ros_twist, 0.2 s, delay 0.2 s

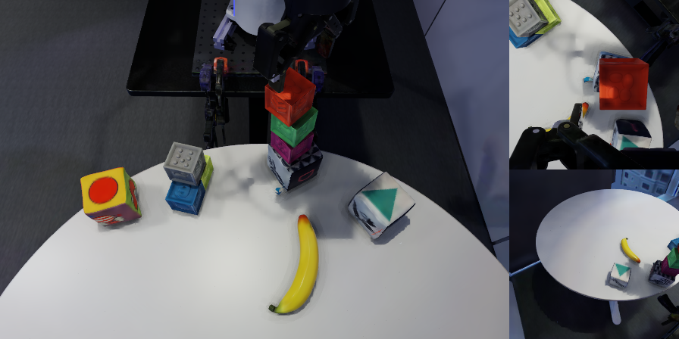R 352 36 278, -1 -3 -100, -69 73 -1, 88. Camera 673 -19 615, -45 -1 -89, -2 100 0

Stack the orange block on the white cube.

twist: {linear: {x: -0.007, y: -0.011, z: -0.029}, angular: {x: 0.01, y: 0.00, z: -0.01}}
gripper: {position: 0.088}
